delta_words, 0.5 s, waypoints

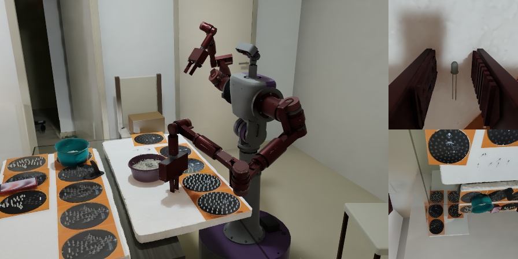R -36 418 2200, -53 81 -25, 35 -6 -93, 92. L -92 821 1448, 0 100 1, 56 -1 83, 24. Camera 832, 0 34 94, 100 0 0

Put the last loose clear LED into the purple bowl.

R right 0 L left 6 up 13 away 2 tipaway 0 close 24
